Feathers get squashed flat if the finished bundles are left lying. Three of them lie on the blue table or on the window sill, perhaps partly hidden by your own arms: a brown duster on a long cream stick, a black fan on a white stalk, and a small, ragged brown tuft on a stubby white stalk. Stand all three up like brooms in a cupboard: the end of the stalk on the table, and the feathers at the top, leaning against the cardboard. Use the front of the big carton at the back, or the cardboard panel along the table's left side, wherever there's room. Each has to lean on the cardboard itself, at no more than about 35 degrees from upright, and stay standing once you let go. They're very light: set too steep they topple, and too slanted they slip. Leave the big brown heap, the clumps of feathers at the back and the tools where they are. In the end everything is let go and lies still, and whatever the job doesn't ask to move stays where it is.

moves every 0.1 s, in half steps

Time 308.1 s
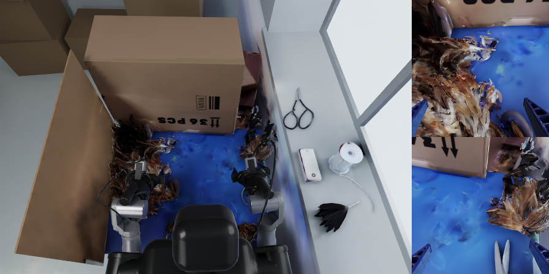C561 R542782370487557581598497518104e553779265 L432782368509557582599499490103e424780262

L515504492494508511500
L531506485488516518500
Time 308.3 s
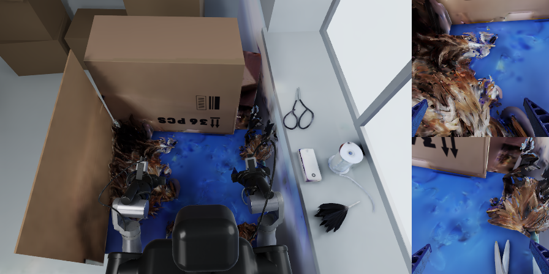C561 R542782370487557581598497518104e553779265 L434783367509560579599503486103e422780264

L563508472480536532500e439478554
L582512462474550545500e429464582
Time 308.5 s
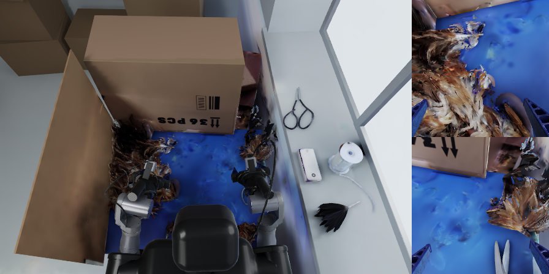C561 R542782370487557581598497518104e553779265 L441785364512568572595513472103e417777270

L598518453471564550500
L608520447470572547500
